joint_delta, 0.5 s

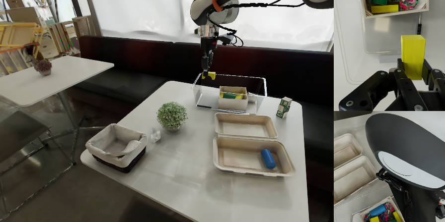R joints -17 46 -11 -69 14 111 -48, 678 -287 163, -3 11 -99, -29 95 11, 30. Camera 270 464 523, 56 -61 -56, -77 -64 -8

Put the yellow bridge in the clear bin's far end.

R501535513454503583490471
